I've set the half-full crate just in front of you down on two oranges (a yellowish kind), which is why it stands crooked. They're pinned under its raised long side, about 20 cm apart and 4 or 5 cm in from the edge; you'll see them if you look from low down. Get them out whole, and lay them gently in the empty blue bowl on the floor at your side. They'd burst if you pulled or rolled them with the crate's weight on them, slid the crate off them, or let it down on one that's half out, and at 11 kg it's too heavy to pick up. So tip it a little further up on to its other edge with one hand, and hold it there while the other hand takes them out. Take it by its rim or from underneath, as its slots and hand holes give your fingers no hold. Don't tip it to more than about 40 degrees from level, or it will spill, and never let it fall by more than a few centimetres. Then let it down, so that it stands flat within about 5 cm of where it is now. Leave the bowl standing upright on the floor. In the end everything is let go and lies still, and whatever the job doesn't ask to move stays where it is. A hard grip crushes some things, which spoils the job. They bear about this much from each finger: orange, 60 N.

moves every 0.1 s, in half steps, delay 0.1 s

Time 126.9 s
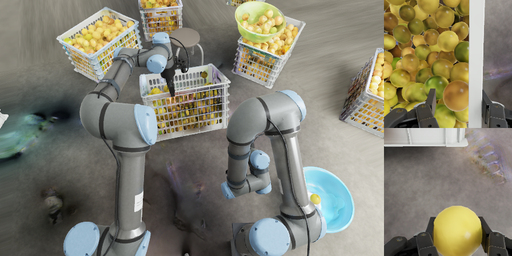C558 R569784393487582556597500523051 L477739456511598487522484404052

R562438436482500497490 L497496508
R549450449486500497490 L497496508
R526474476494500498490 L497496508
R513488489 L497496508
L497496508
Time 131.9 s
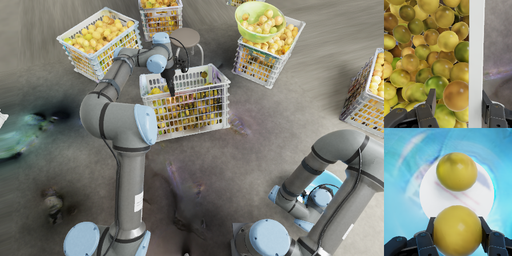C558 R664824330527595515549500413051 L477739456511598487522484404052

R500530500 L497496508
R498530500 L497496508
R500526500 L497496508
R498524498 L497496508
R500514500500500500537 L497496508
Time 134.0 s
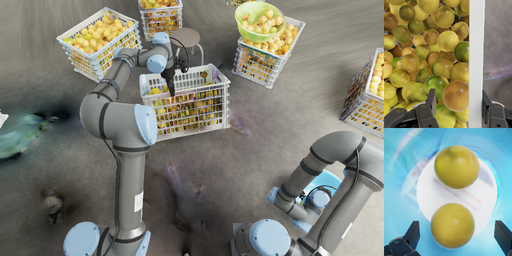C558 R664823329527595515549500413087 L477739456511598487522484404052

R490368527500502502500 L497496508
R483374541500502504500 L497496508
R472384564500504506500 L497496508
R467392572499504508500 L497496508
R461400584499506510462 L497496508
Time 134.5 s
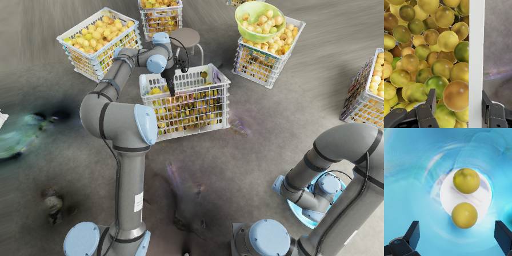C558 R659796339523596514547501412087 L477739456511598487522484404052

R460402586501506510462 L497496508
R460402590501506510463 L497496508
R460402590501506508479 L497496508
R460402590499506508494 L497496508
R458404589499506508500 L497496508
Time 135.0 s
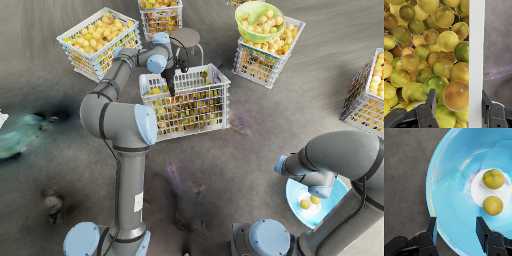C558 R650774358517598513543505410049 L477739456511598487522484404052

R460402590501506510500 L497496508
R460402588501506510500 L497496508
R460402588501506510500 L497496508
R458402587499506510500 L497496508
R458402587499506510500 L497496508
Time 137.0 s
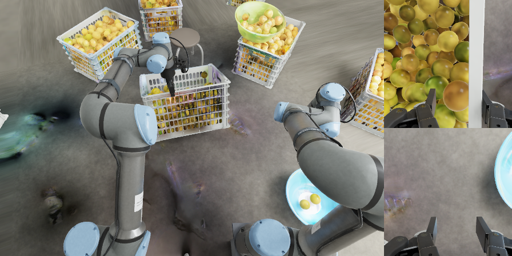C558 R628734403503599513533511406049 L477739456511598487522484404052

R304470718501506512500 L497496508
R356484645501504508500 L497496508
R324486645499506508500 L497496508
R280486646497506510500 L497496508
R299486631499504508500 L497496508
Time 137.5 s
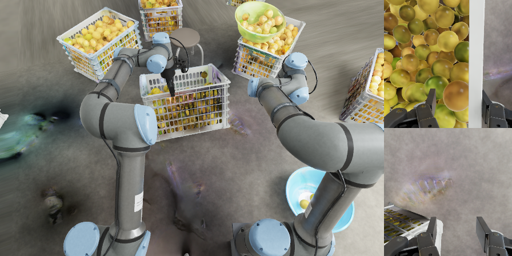C558 R587728443496599514528514405049 L477739456511598487522484404052

R293494603497504508500 L497496508
R274494588497504508500 L497496508
R294492579497504508500 L497496508
R325500547496504506500 L497496508
R350502532496504506500 L497496508
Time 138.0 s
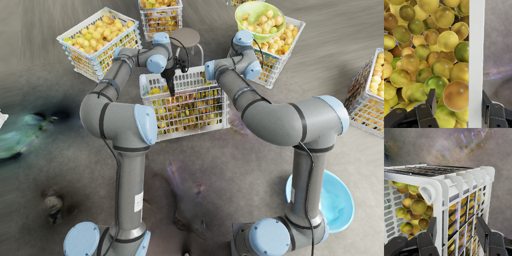C558 R545726461490599513524515404049 L477739456511598487522484404052

R344500532498502506500 L497496508
R431504510 L497496508
R484504501 L497496508
L497496508
L497496508
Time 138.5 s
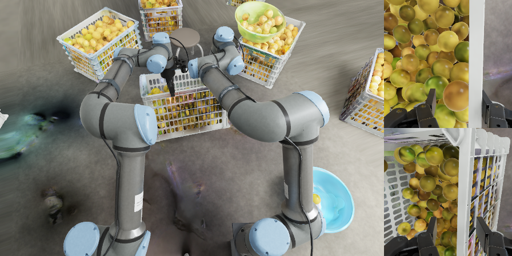C558 R525726465488599512523514404049 L477739456511598487522484404052

L497496508
L497496508
L497496508
L497496508
L497496508
R498506498496500498500 L497496508
R498512498492500497500 L497496508
R498516498490500497500 L497496508
R498514498490500497500 L497496508
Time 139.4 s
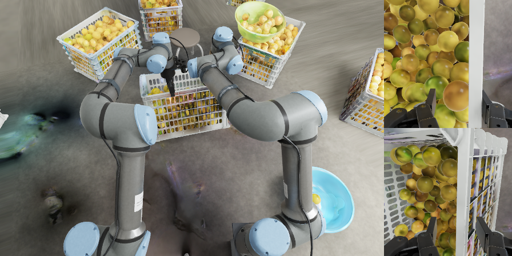C558 R525728465489599508523510403049 L477739456511598487522484404052

R500514498490500497500 L497496508
R500514500490500497500 L497496508
R500516500490500499500 L497496508
R500514498490500497500 L497496508
R500514498490500497500 L497496508
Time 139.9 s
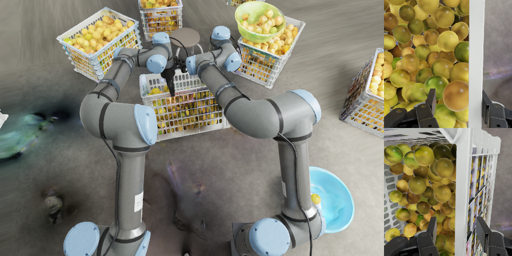C558 R525731465491600501523503403049 L477739456511598487522484404052

R498514498490500497500 L497496508
R496516498490500497500 L497496508
R498516498490500497500 L497496508
R498514498490500497500 L497496508
R498514498490500497500 L497496508
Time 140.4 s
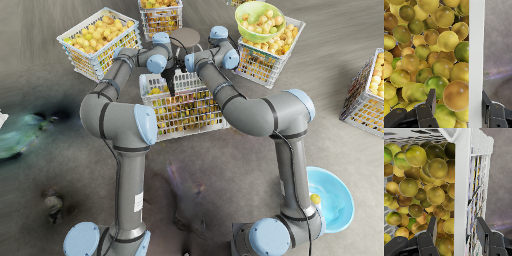C558 R525735465493600493523495403049 L477739456511598487522484404052

R498514498490500497500 L497496508
R500516498490500497500 L497496508
R498516500490500499500 L497496508
R500516498492500499500 L497496508
R500508500 L497496508
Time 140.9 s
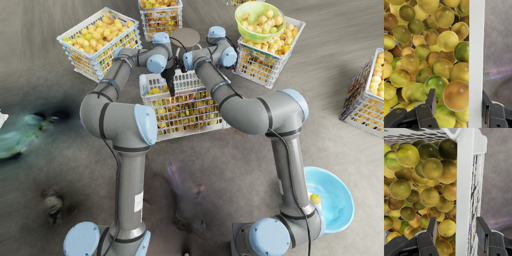C558 R525738464494599486523487403049 L477739456511598487522484404052

R500508498494500498500 L497496508
R500508500492500497500 L497496508
R500510498492500497500 L497496508
R500510498 L497496508
R500508500496500500500 L497496508
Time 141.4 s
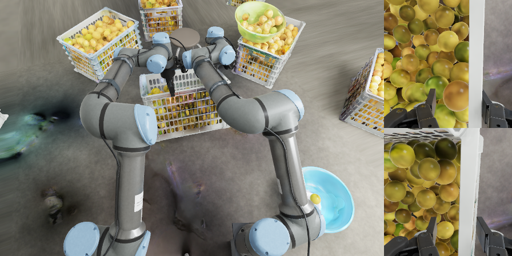C558 R525740464495598481522483404049 L477739456511598487522484404052

R498508500494500500500 L497496508
R500506500 L497496508
R500504502 L497496508
R500502504 L497496508
R498502506 L497496508
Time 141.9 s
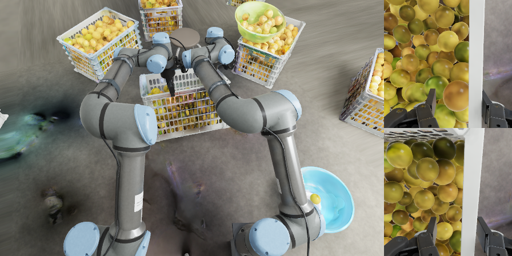C558 R524741465496598479522480405049 L477739456511598487522484404052

R500500504498498498500 L497496508
R500500506 L497496508
R500498504 L497496508
R496498504 L497496508
R498496504 L497496508
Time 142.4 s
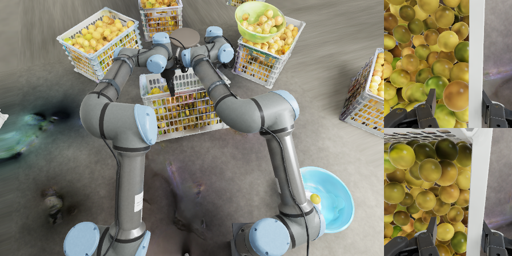C558 R524741466497598478523480405049 L477739456511598487522484404052

R498496506 L497496508
R498496506 L497496508
R498496506 L497496508
R498496506 L497496508
R498496504 L497496508
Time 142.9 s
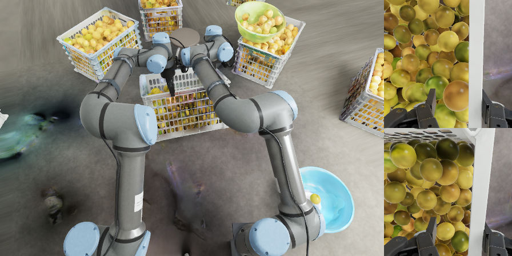C558 R524741467497597477523479405050 L476739456511598487522485404052

R498498504 L498496506
R498498504 L498496506
R498498504 L498496506
R498498504 L498496506
R498498502 L498496506
R498498502 L498496506
R500494498504500502500 L498496502
R502492494 L498496498504498500500
R503494488506500502500 L501498492506498500500
R503494486506500502500 L501496490510500501500
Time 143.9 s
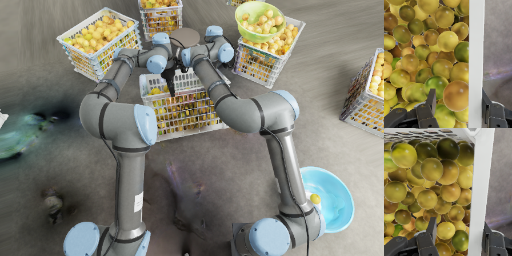C558 R524741466496598479523480405050 L477739455512599488523485404051

R503498484508500503500 L501498488508500503500
R503500486508500501500 L501496490508500503500
R503500488508500501500 L501498490508500503500
R503502486508500501500 L501498490510500501500
R503502486508500503500 L501498488510500503500
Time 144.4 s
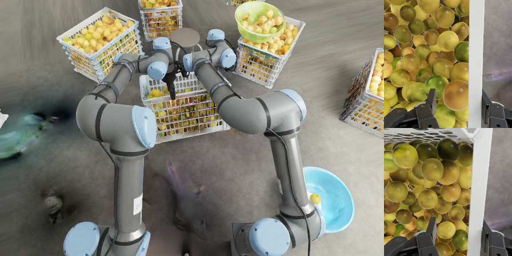C558 R525742462495599484523485404050 L477741451511599492523490403051

R503502486508500503500 L501498488508500503500
R503502486508500503500 L501498488508500503500
R503502486508500503500 L503500488508500501500
R503502486510500501500 L503502488508500503500
R503502486510500501500 L503500488508500503500
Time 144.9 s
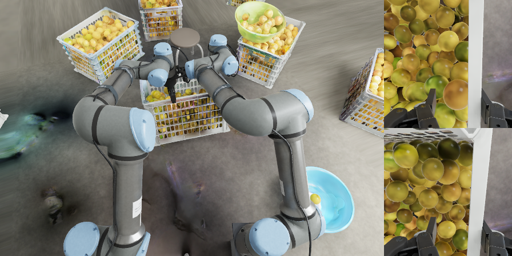C558 R526744458493599489523491403050 L478743447510599496523494403051

R503502486510500501500 L503502486510500503500
R503502486508500503500 L503502486510500501500
R503502486508500503500 L503502486510500501500
R503502486510500503500 L503502486508500503500
R503502486510500503500 L503502486508498503500
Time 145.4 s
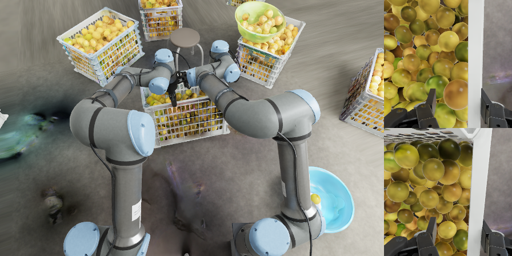C558 R527746454492600494523496403050 L479745443509600501523499403051

R503502486510500503500 L503502486510500503500
R503504486510500503500 L503502484510500501500
R503504484512500503500 L505504484510500503500
R503504484512500503500 L505504484510500503500
R503504484512500503500 L505506484510500503500
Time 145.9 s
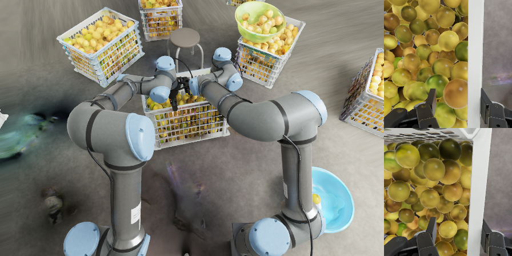C558 R528749450491600501523503403050 L480748438507600507523505403051

R503504484510500503500 L505506484510500501500
R503504486512498501500 L505506484510500503500
R501504486512498501500 L505506484510500503500
R501504486512500503500 L505506484510500503500
R501504486512500503500 L505506484510500501500
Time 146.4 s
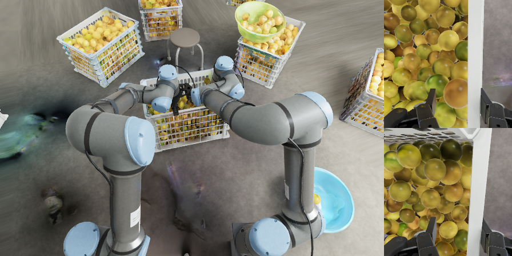C558 R530752445490599507523509403050 L481751434506599512523511403051

R501504486512500503500 L505506484510500501500
R501504486512500503500 L505506484510500503500
R501504488512500503500 L503506484510498503500
R501504488512500503500 L503506484510500503500
R501502488512500503500 L505506484510500501500
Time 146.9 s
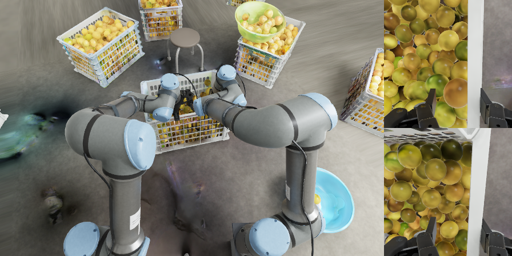C558 R531756440488598514523516404050 L482754429504598518523516404051

R501502488512500505500 L505508486510500503500
R501502488512500505500 L505508486510500503500
R500500500500500500500 L500500500500500500500
R500500500500500500500 L500500500500500500500
R500494498 L500492506
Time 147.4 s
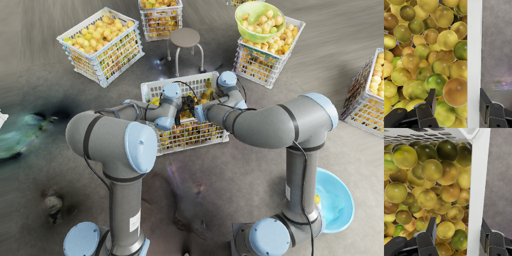C558 R532760436489599513523515404050 L483758425503598520522519404051

R503490492 L497490510
R503494486 L500500498
R501496492 L502502494
R496494502 L504496498508498501500
R498490498 L502492502508498501500
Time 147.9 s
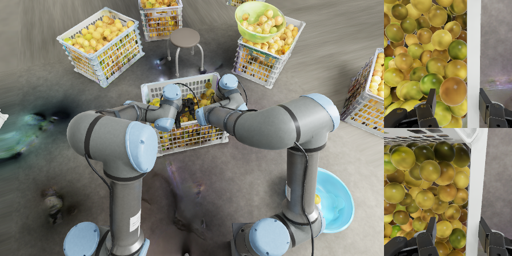C558 R533761434489599513523515404050 L484761422503598519522518404052

R496488500 L502496498
R496490500 L502492500506500500500
R496484502506500502500 L504496496
R498492504 L501486508506500500500
R498492502 L500492506
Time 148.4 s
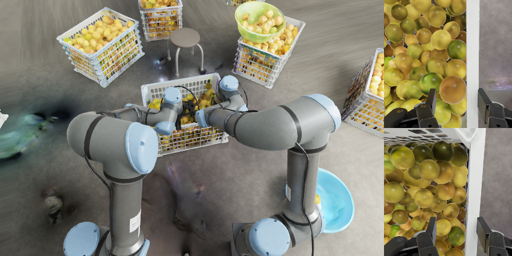C558 R533761433488598514522516404050 L484762421503598520522519404051

R498494500 L500492506
R498494500 L500492506
R500496500 L500492506
R500496500 L500494506
R498496500 L500494506
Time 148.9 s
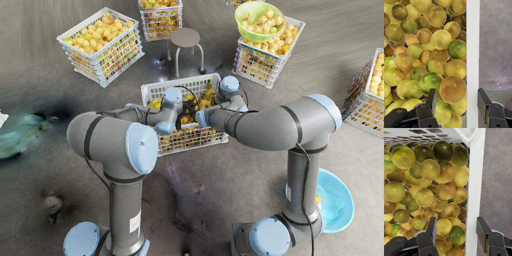C558 R533760433488598515522517404050 L484761421503598520522519404051

R498496500 L500492506
L500492506
L500492506
L500494506
L500494506
R500498500500500500537 L500492506504500498537
R500498500500500500537 L500492506504500498537
R500500500500500500537 L500494504502500500536
R500502500500500500525 L500498500500500500523
R500502500500500500512 L500498500500500500510
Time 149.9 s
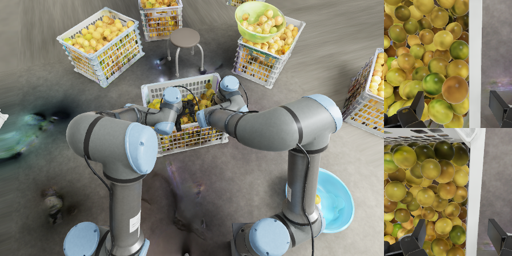C558 R533760433488598515522517404086 L484761421503598521522520404088

hold
hold
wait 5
R500482496 L502482496
R503464492 L503464492
R503434486 L505434486
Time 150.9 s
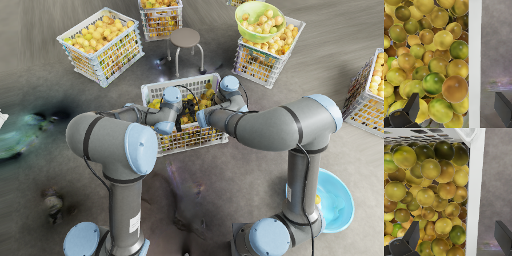C558 R533758432488598515522517404087 L484758421504598521522520404088

R503416486 L505420484
R503400484 L507402482
R503394486 L507398482
R503428490 L507432488
R500466498 L502470496
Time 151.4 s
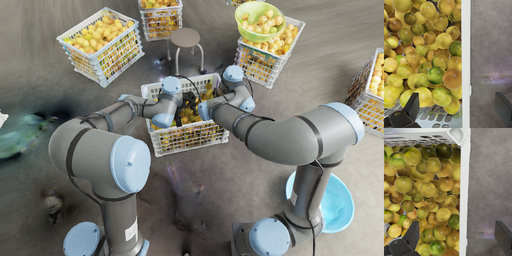C558 R534738428488598515522517404087 L485738417504598521522520404088

hold
hold
hold
hold
hold
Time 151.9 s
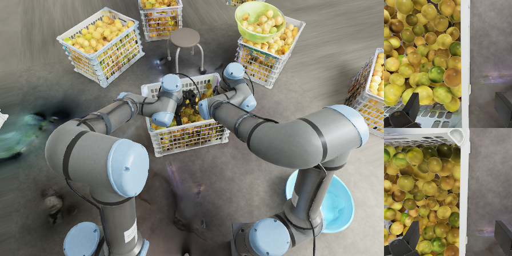C558 R534738429488598515522517404087 L485738417504598521522520405088

hold
hold
hold
hold
hold
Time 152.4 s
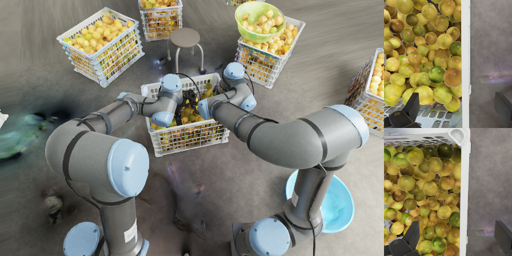C558 R534738429488598515522517404087 L485738417504598521522520405088

hold
hold
hold
